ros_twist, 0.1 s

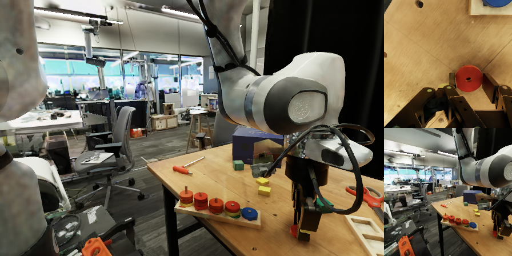R 459 -187 23, 0 0 -100, 86 50 0, 36. Camera 62 -307 319, 63 74 -21, 76 -65 -2

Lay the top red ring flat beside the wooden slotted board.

twist: {linear: {x: 0.004, y: 0.001, z: 0.004}, angular: {x: 0.00, y: 0.00, z: 0.00}}
gripper: {position: 0.000}
